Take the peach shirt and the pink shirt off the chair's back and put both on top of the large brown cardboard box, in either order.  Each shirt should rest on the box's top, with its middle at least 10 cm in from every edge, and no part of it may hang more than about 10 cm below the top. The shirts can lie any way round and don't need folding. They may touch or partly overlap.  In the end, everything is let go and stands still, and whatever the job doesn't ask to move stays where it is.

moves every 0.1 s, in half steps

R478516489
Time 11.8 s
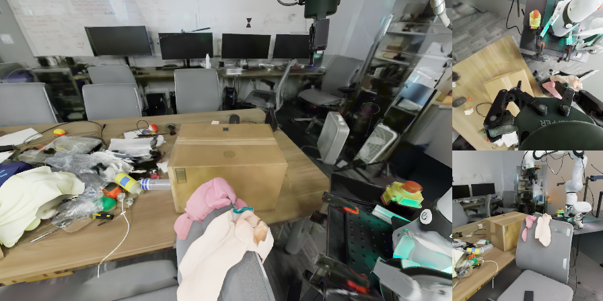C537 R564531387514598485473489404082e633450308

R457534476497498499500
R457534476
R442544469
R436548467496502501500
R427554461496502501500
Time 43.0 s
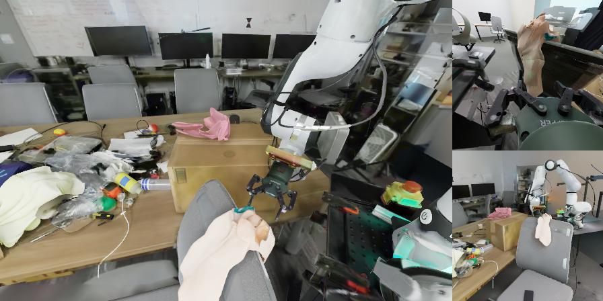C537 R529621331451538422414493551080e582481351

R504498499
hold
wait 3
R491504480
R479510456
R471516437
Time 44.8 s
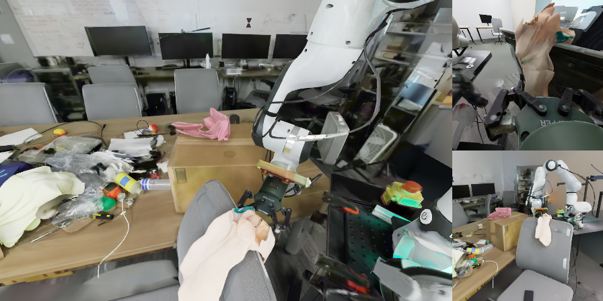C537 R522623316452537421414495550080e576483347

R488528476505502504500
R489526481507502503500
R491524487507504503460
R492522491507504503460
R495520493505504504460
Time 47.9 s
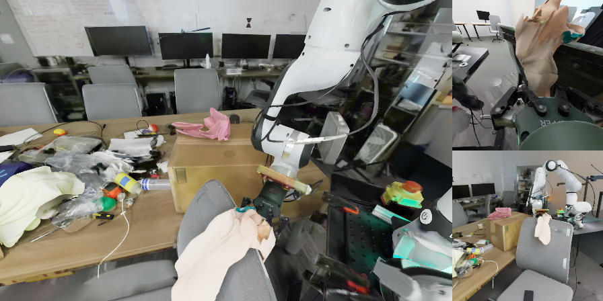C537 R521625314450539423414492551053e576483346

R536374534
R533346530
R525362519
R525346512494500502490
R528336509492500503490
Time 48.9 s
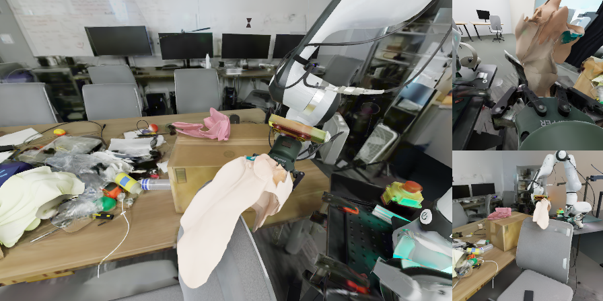C537 R525590325450541424415491551053e598459331

R532354504491500501490
R535366498491498501490
R535370498491496501490
R531398496493496500490
R528424491493496500490
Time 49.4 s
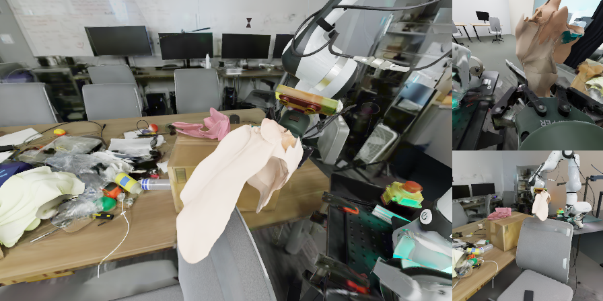C537 R527574328449541425415490552053e610453323

R527446486493496500490
R527458483490496500490
R526462485490496500490
R524462486490496500490
R520464491493498500490
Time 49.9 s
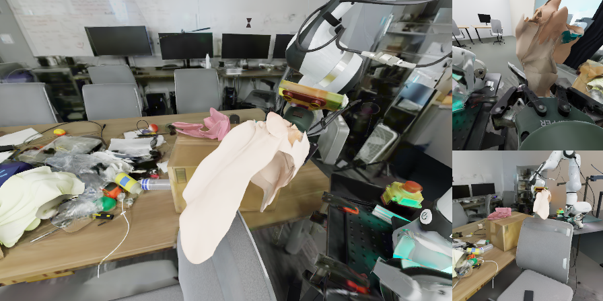C537 R528572326450540423415492551053e612452321

R513472494
R507482495
R502492496
hold
R499504498
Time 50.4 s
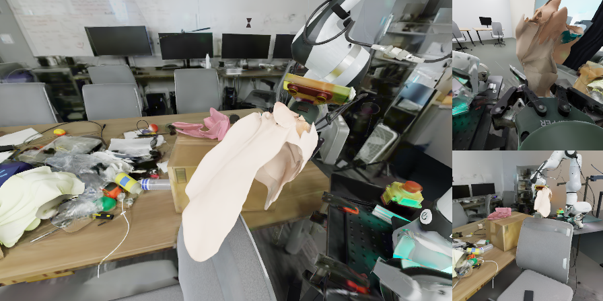C537 R530568326450539423415492551053e615451319

R498506501
R497506502
R497504502
R497504502
R497504502
R497504502
R497504502
R497504502
R497504502
R495502503
R495502503
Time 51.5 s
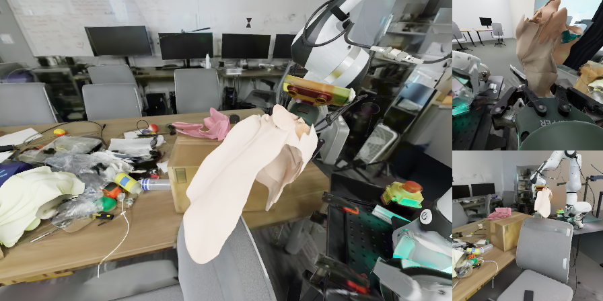C537 R530568325450539422414493551053e615451319

R495500503
R497500502
hold
hold
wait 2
R505504525507498507490
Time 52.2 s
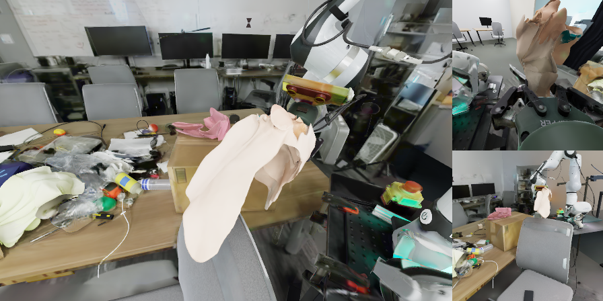C537 R530568326450539422414493551053e614452320

R511506555515496514490
R518510582521496520490
R525512599523496523490
R527512603523496523490
R528512600523494523490
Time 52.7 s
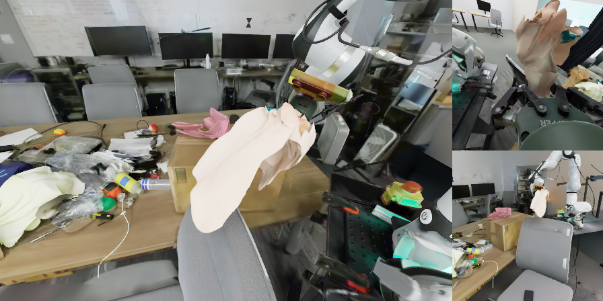C537 R532570339447542427415477548053e614452323

R527510598523492523490
R526510597521490524490
R519506567514492517490
R521506568514492517490
R523508572515492519490
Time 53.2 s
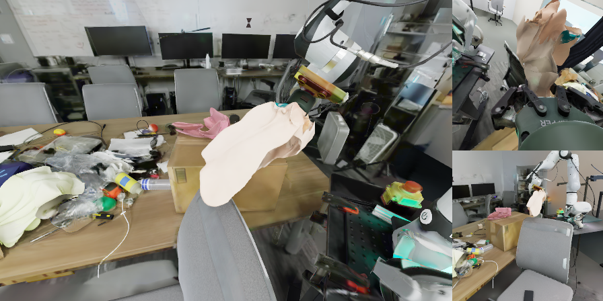C537 R536572356443546432418458540053e612455329

R525508585519492521490
R521504566514494517490
R523506569514494517490
R523508572515492519490
R525510585519490521490
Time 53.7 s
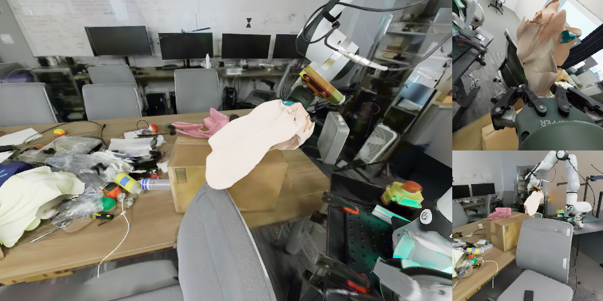C537 R539573370439547436423445532053e610457334

R521508566514492517490
R521512568514492517490
R521516573516492520490
R522516585520492522490
R518512565514494517490
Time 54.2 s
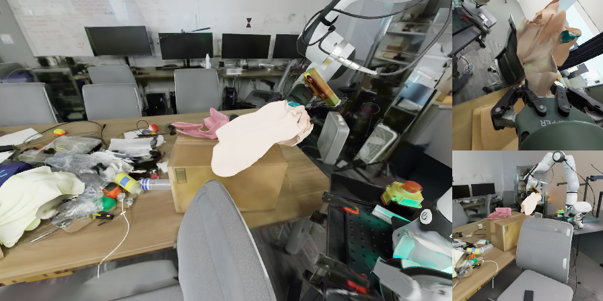C537 R542576384436548440429433522053e608461341

R515514570513494518490
R512516574515494521490
R511520587519494524490
R509516569514496520490
R505518574515496521490
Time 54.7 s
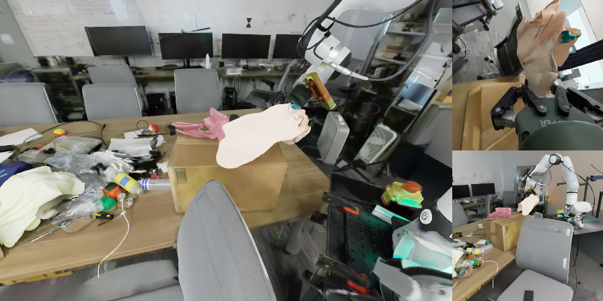C537 R545580396434549443435425511053e606466349

R503520578516496523490
R502522591518496526490
R500516570513498523490
R498520574515496521490
R493524578517496525490
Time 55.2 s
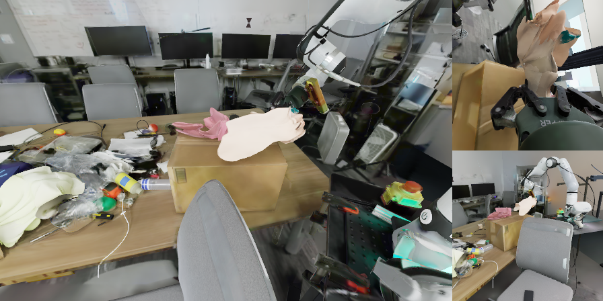C537 R547585410430547447444417500053e605473357

R489526590521494527490
R490518570515496521490
R487520572513496523490
R481522579517496525490
R480524591519496528490
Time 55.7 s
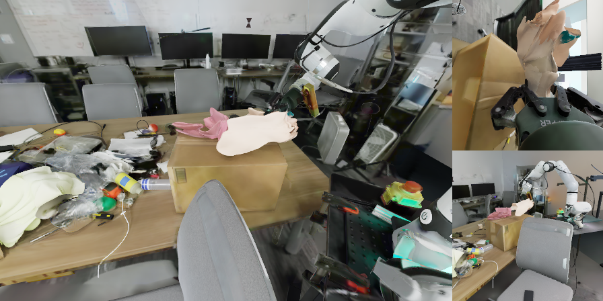C537 R545590423426545450454412488053e604482365

R484518572513496523490
R485522569513496523490
R485524566513496523490
R482522566515496521490
R485516552510498518490
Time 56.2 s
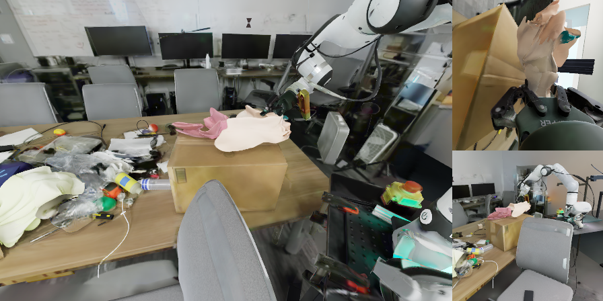C537 R544595434423543452463410478053e605492372

R489520537505498514490
R490522524502500510490
R493522517501500509490
R492516513501500509490
R494512512501502509490
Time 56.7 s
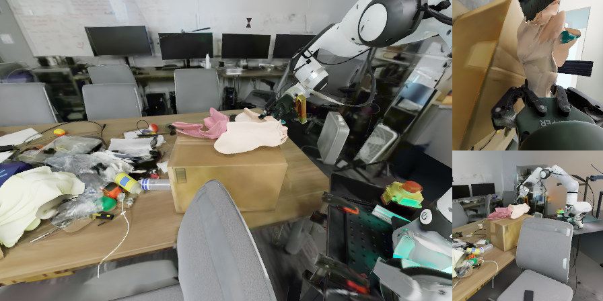C537 R543601437423542452466409476053e605499376

R494508509500502507490
R494508509500502507490
R494510509500502507490
R494512509500502507490
R495506511500502507490
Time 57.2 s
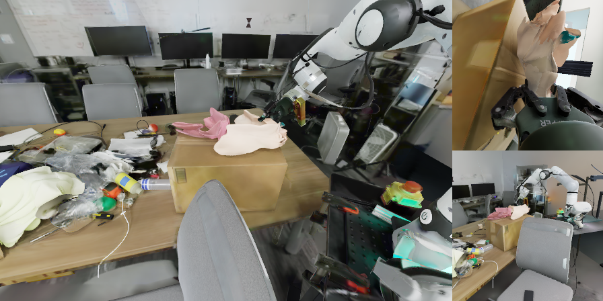C537 R543603437423541452466409476053e605501376

R497502509499502506490
R497500509499502506490
R496498508501502504490
R496498508501504504490
R497498507501504504490
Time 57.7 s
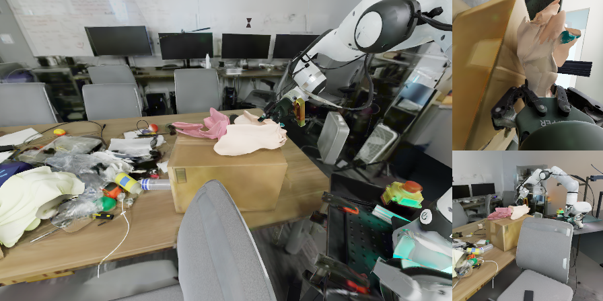C537 R543604437422541452467409476053e605502377

R497498507
R499498506
R498498504
hold
hold
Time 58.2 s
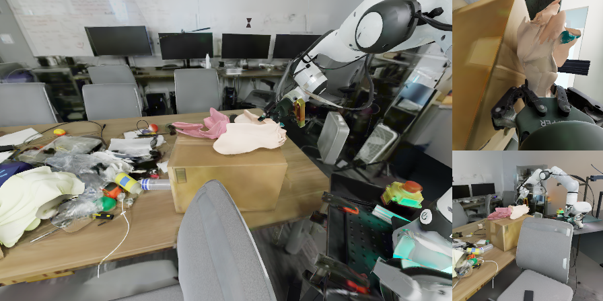C537 R542604438421539453468408476053e606502377

hold
hold
hold
hold
R500500500500500500530
R500500500500500500530
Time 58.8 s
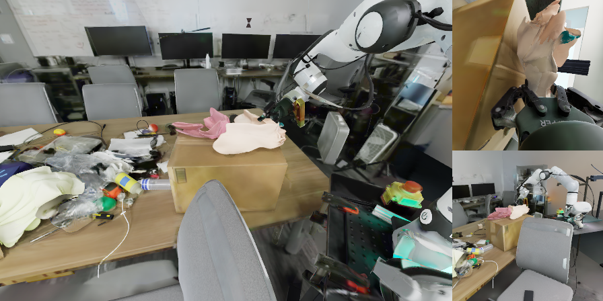C537 R542604438421540453468408476056e606502377

R499500498500500500530
R499500498500500500523
R502500499500500500514
R502500499500500500505
hold
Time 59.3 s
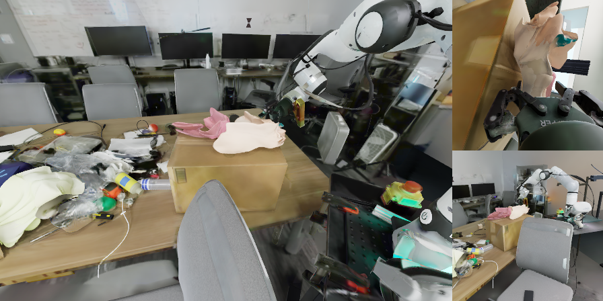C537 R542604438421539453468408476082e606502377

hold
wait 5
R522500511
R543498524
R567490537
R582484545
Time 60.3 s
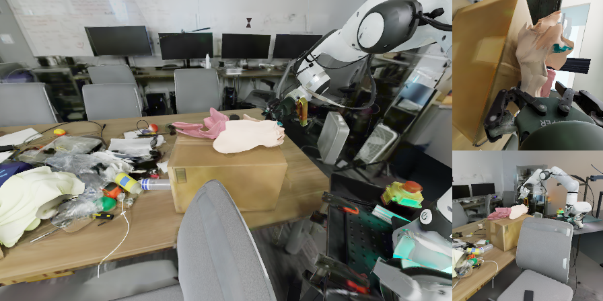C537 R547602442419539456468408476082e608502378

R586460543497494499500
R583438540496492498500
R568428531497492495500
R552426522495492493500
R530448508495492493500
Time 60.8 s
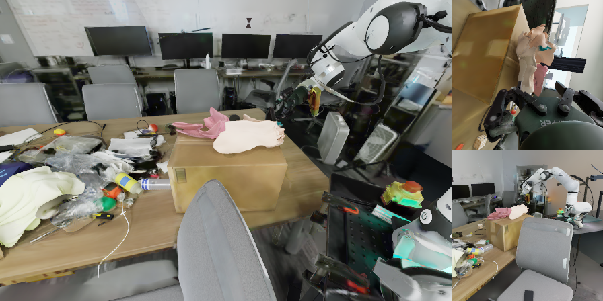C537 R560591450419538456471408474082e615503379

R515470497494494492500
R508488490493494493500
R507498485493494493500
R507500485493494493500
R508500487493494493500
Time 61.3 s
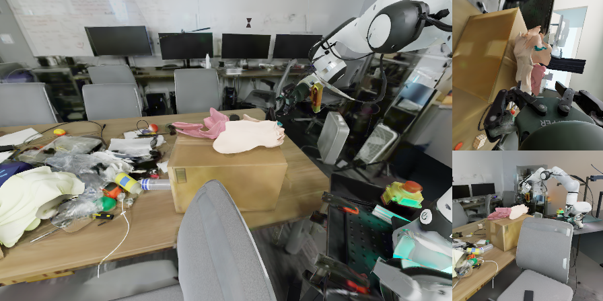C537 R561589450419538455470408475082e616502379

R506498491494496495500
R502498496497498495500
hold
hold
hold
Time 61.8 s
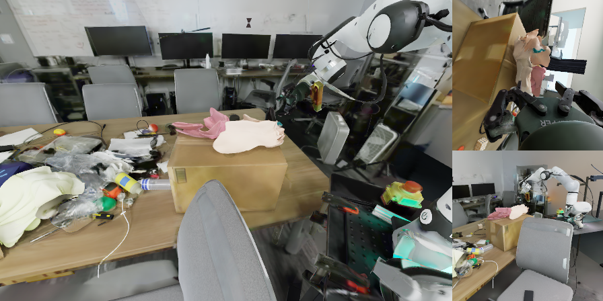C537 R562588450421539453468408476082e616502379

hold
hold
hold
hold
hold
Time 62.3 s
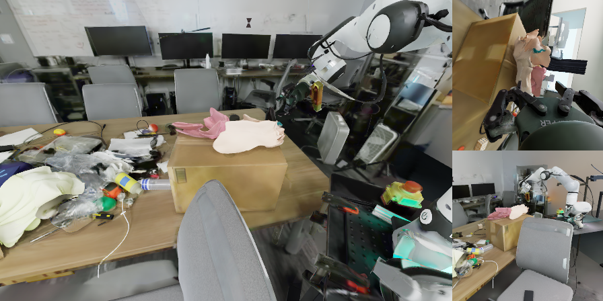C537 R561588449421540453468408476082e616502379

hold
hold
hold
hold
hold
